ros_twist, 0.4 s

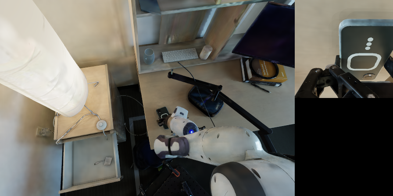R 401 -306 84, 40 -16 -90, 41 91 2, 74. Camera 324 -60 981, 26 -27 -93, -71 -70 0

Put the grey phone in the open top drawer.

twist: {linear: {x: 0.077, y: 0.267, z: -0.034}, angular: {x: 0.09, y: 0.08, z: 0.66}}
gripper: {position: 0.034}
